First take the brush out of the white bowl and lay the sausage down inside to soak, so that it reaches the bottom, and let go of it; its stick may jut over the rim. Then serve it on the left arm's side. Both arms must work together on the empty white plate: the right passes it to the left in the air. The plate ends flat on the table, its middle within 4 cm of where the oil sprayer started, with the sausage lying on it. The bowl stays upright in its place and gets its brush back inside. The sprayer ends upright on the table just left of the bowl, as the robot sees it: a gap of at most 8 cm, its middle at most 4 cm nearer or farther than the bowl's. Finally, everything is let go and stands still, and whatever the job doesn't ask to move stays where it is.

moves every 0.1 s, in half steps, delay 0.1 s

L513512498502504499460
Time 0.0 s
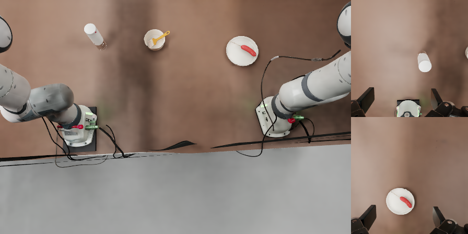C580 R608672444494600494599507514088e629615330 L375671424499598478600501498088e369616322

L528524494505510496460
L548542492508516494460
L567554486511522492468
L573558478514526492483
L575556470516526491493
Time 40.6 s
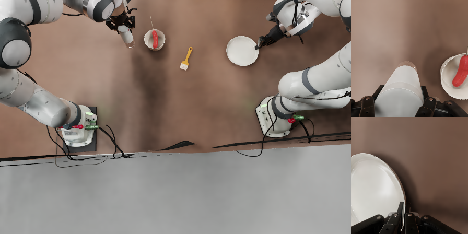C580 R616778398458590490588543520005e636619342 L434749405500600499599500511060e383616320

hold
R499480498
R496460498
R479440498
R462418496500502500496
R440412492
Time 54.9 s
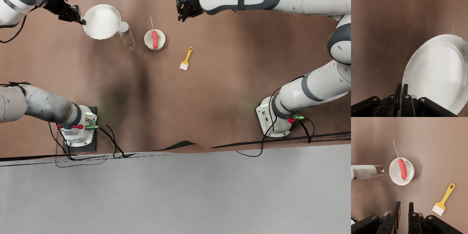C580 R506716400457590498590543505015e616615325 L390725402547588500588453499005e360612294

L390514516498510507496
L400540516498510507496
L410564519496510508496
L430588519494510509496
L447604522494510509496
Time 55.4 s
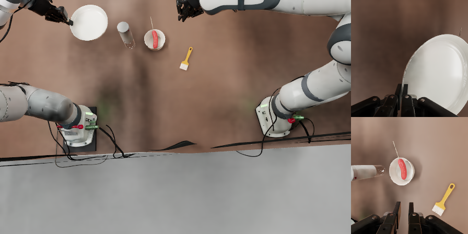C580 R506716400457590498590543505015e616615325 L375727401548588501588452496005e359612296

L463612527496508508496
L473616527496506508496
L476618525498506507496
L478618521498506507496
L481616521498506507496
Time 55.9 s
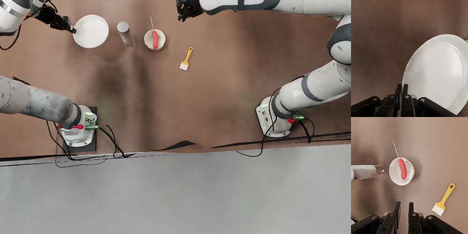C580 R506716400457590498590543505015e616615325 L371744402547588498588453494005e363613310

L483616520498506507496
L485614521498508507496
L485608521499508506496
L484592522499506506496
L481580521499506506496
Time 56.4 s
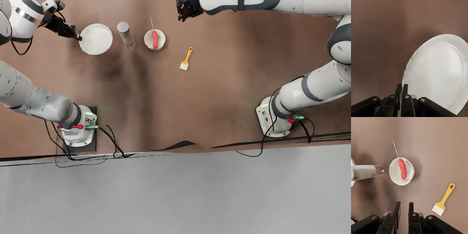C580 R506716400457590498590543505015e616615325 L371761402547588497588453492005e367617325

L481570521498506504496
L481560521
L483556520
L483548517
L485546516
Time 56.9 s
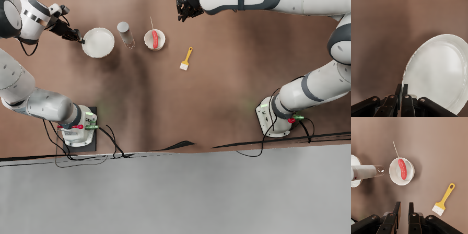C580 R506716400457590498590543505015e616615325 L371769402546588495588453491005e369620333

L485544516
L485544516
L483546515
L483544515
L485538513
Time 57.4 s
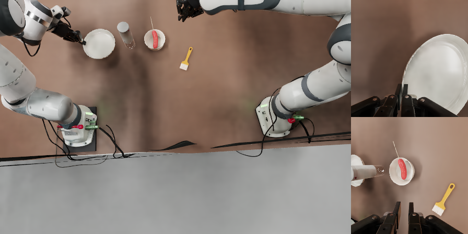C580 R506716400457590498590543505015e616615325 L371773403546588495588453491005e370622336

L485534513
L486528515
L486526515
L486526515
L488524511
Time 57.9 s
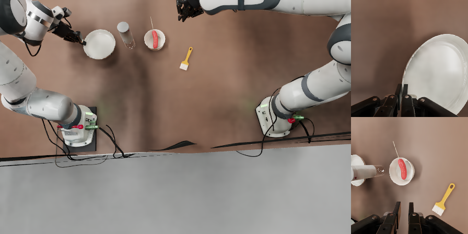C580 R506716400457590498590543505015e616615325 L370774403546589495588454491005e370623338

L490520507
L495512504
L498504501
L501496502
L503494500
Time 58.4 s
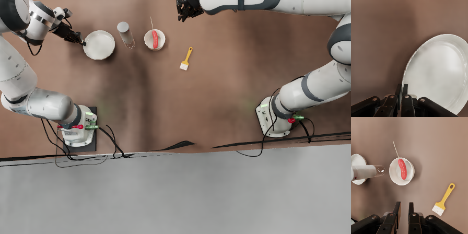C580 R506716400457590498590543505015e616615325 L369778404545589494589455490005e370625342

L502494499
L502496499
L500496497
L500496497
L500496497
L500496497
L500496497
L500496497500500500514
L500496497500500500511
L500496497500500500511
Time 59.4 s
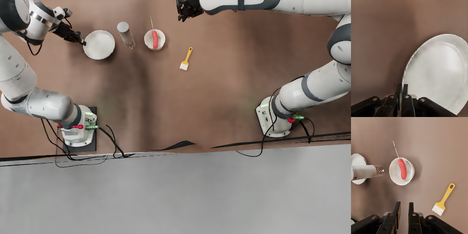C580 R506716400457590498590543505015e616615325 L369778405545589494589455490010e370625342

L500496497
L500496497
L500496497
L500496497
L502496496
L502496496
L502498496
L501498494
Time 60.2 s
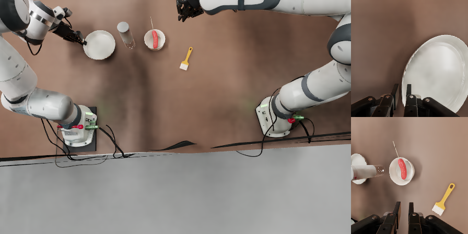C580 R506716400457590498590543505015e616615325 L369777405545589495588455490016e370625341

L492484496
L483468497
L485446506501498504500
L489430513499496506500
L521434525500496507535
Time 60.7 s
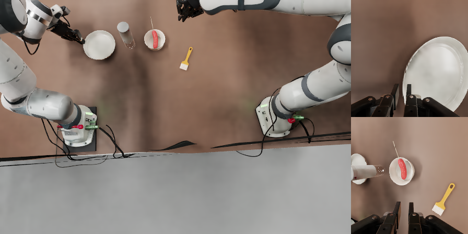C580 R506716400457590498590543505015e616615325 L367774406544590496589456489016e370623339

L548444534500496507535
L569464536499496508534
L577482540498498511522
L578494545499498513509
L576498549499498513500
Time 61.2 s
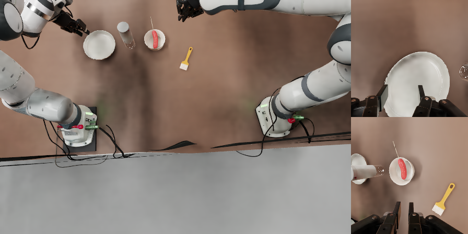C580 R506716400457590498590543505015e616615325 L377764412541591499591459492051e371620332

L573498556499496513500
L572498561499496513500
L570500565499496513500
L570504565499496513500
L571510567499496513500
